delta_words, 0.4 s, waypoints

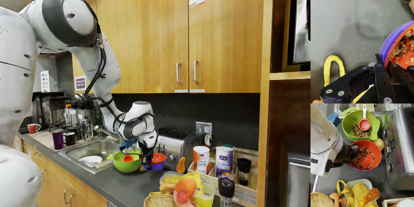R -39 384 731, 7 97 25, 26 -26 93, 7. Camera 489, 0 9 100, 100 3 0

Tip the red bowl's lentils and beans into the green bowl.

R right 1 down 3 away 1 tipaway 0 close 7
